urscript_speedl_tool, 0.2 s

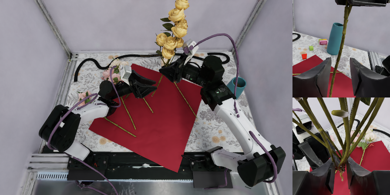R 56 563 456, -84 2 55, 54 21 82, 16. L 12 655 440, 94 -27 21, 15 -22 -96, 34. Camera 950, -2 87 50, 100 3 0

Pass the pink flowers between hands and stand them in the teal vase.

speedl(in_tool([0.033, 0.027, -0.068, -0.08, 0.02, -0.01]), a=5) # right
rq_move(255) # right
speedl(in_tool([-0.036, -0.081, -0.028, 0.60, -0.21, -0.92]), a=5) # left
rq_move(157) # left
